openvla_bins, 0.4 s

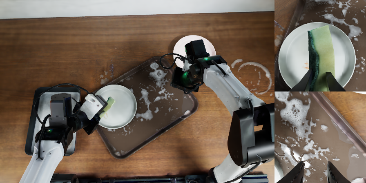R 150 -25 883, -31 21 93, 92 30 24, 32. L -131 71 825, 54 -22 81, 69 67 -27, 17. Camera 894, 0 -35 -93

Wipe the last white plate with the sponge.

91 154 118 128 125 121 90 128 128 128 128 128 128 0
